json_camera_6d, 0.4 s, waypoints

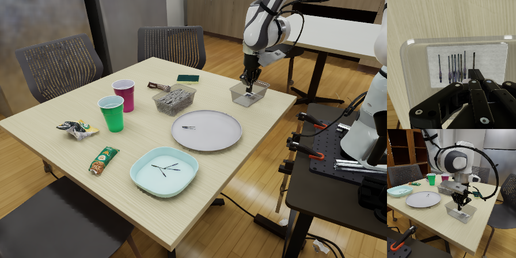R 245 -174 1167, 2 82 58, -71 42 -57, 3. Camera 583, -1 -82 -58
{"arm": {"position": [0.245, -0.174, 1.167], "rotation": [0.706, 0.400, -0.584, -0.708, 0.417, -0.570], "gripper": 0.003}}

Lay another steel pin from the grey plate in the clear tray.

{"arm": {"position": [0.241, -0.163, 1.184], "rotation": [0.721, 0.397, -0.568, -0.693, 0.420, -0.586], "gripper": 0.000}}
